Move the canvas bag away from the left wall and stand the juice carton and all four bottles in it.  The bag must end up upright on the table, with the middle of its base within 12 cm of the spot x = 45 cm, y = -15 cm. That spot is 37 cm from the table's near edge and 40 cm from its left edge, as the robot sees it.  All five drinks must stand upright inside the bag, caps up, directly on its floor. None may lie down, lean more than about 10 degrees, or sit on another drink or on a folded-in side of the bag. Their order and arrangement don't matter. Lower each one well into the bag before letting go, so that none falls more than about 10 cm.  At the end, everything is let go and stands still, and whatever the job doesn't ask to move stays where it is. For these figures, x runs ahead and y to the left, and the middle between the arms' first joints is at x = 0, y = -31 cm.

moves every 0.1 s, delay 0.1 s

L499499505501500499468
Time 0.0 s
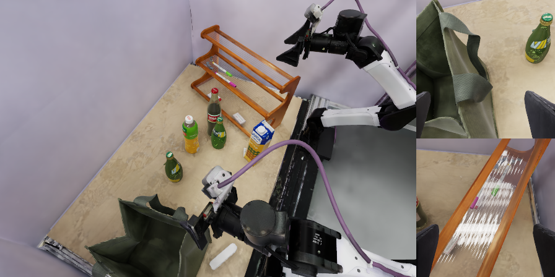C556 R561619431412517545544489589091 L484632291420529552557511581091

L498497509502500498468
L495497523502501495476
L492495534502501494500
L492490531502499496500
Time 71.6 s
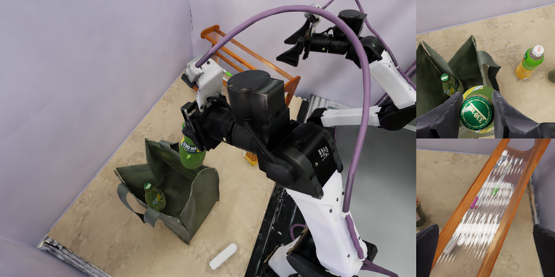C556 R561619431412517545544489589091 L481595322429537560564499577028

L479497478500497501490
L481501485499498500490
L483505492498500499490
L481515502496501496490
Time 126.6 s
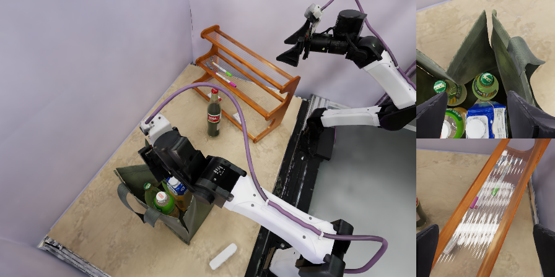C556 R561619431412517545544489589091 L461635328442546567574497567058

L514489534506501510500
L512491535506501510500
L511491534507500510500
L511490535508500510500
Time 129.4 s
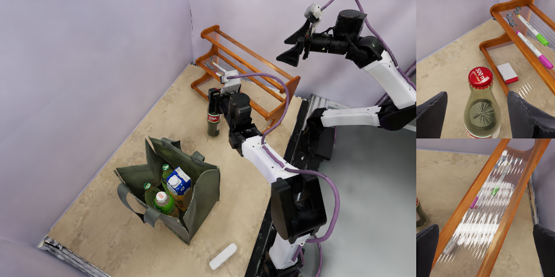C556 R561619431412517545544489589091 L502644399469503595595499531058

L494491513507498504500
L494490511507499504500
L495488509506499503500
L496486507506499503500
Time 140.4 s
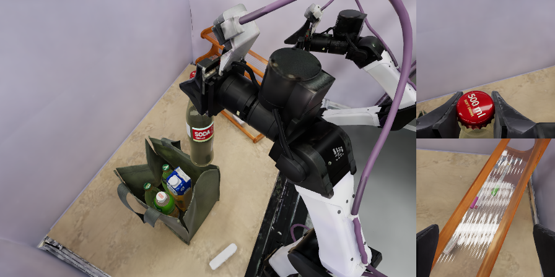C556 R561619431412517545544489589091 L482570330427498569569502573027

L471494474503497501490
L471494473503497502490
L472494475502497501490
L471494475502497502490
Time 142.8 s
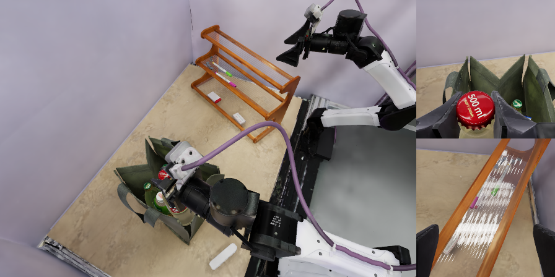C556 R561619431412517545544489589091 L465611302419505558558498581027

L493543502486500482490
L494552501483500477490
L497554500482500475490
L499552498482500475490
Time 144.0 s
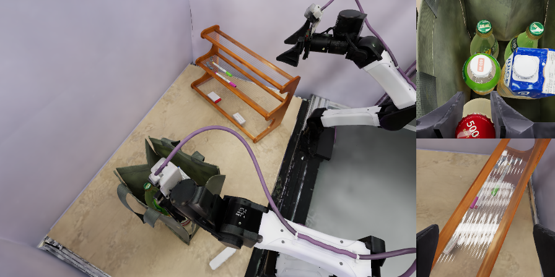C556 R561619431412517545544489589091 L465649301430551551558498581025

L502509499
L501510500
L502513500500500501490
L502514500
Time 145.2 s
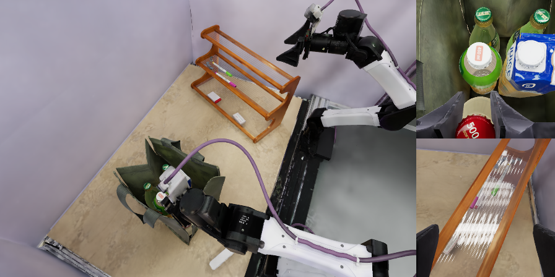C556 R561619431412517545544489589091 L467655301428547552558499581025

L501507500
L501507500
L501507500
L501506500
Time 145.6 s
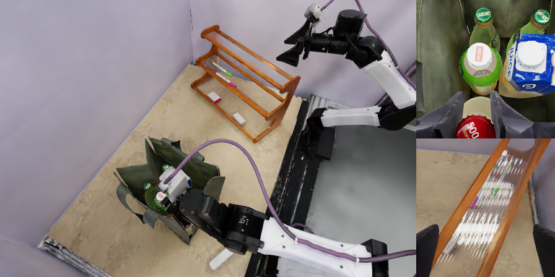C556 R561619431412517545544489589091 L467655301428547552558500581025

L501505499
L501505500
L501505499499501499519
L501505499499501499519
L502505499499501499518
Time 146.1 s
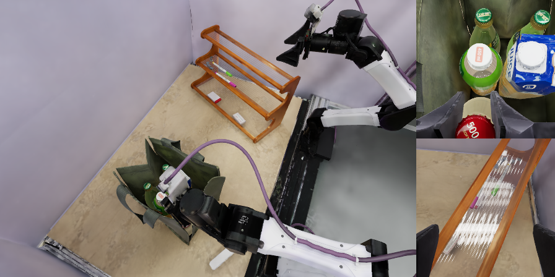C556 R561619431412517545544489589091 L466653301427544552558500581033

L507519497497500492500
L509533496495500486500
L509536496495500485500
L509535495495500486500
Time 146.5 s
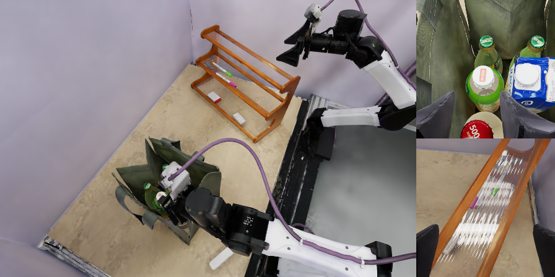C556 R561619431412517545544489589091 L464648302424536554559503581043

L511524494495499487500
L512514494496499489500
L513493494496499490500
L512471494497499492500
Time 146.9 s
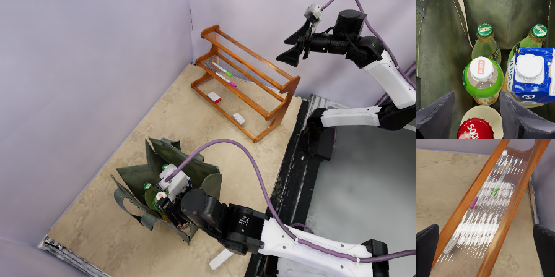C556 R561619431412517545544489589091 L465652302426542553559501581043

L514452491498499495540
L519447488498499496540
L532458479498500494536
L544469473497500492509
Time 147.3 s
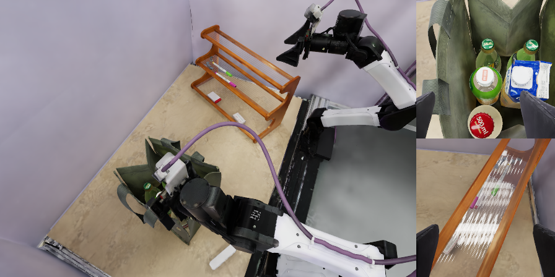C556 R561619431412517545544489589091 L466634300425540553558502581083

L547483473497501491506
L547489477498502492500
L541491484498502493500
L534495488499502494500
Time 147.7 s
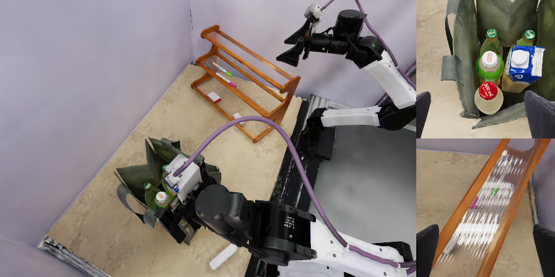C556 R561619431412517545544489589091 L475626292425542551557502582090

L528497491499502494500
L524499493499502495500
L522497494499502496500
L521495496500502497500
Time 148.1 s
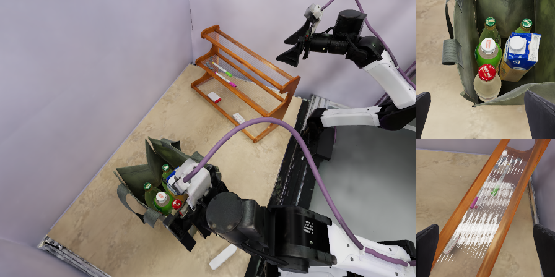C556 R561619431412517545544489589091 L480624289427545551557501582090

L520494495500502497500
L520494495
L520494495
L519496497
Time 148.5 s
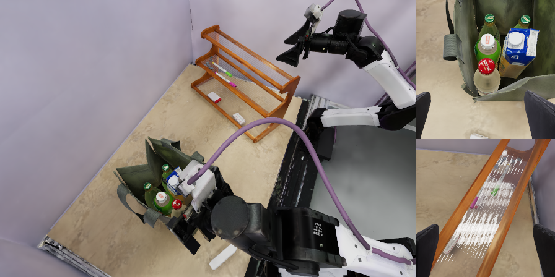C556 R561619431412517545544489589091 L482623287427545551558500582090

L517497498
L515498500
L514499500
L513499500
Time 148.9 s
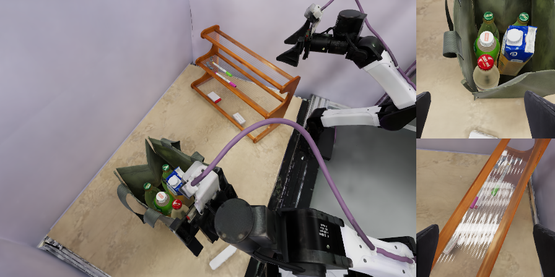C556 R561619431412517545544489589091 L483622286428546552558500581090

L512499500
L511498500
L507499500
L504501500
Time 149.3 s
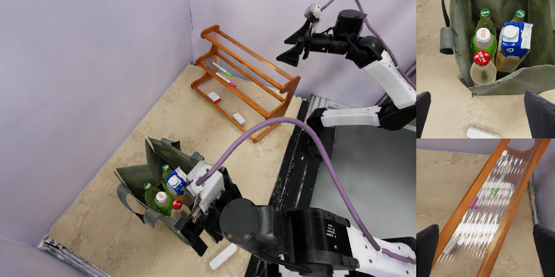C556 R561619431412517545544489589091 L486622286428546552559500581090

L500502500
L499502500
L498501500
L498500500
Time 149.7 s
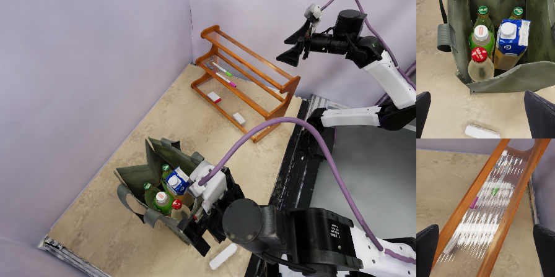C556 R561619431412517545544489589091 L487622286429547552559499581090

L498500500
L498500500
hold
hold
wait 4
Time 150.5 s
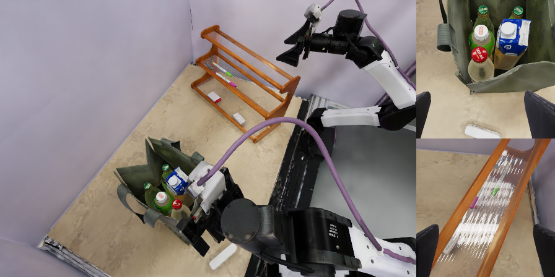C556 R561619431412517545544489589091 L487622286429547552559499581090

hold
hold
hold
hold
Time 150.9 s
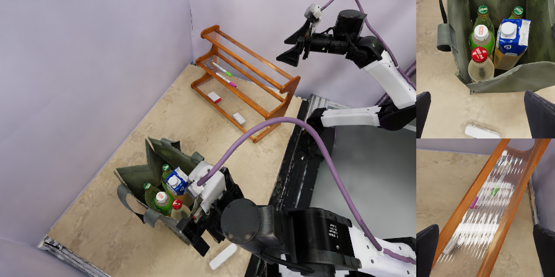C556 R561619431412517545544489589091 L487622286429547552559499581090

hold
hold
hold
hold
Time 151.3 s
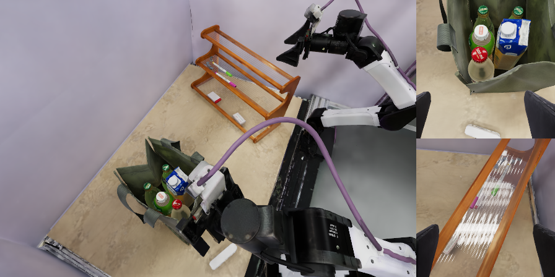C556 R561619431412517545544489589091 L487622286429547552559499581090

hold
hold
hold
hold
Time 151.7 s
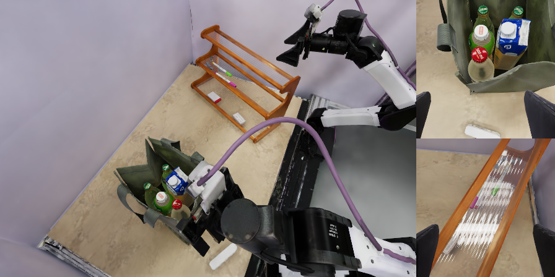C556 R561619431412517545544489589091 L487622286429547552559499581090

done
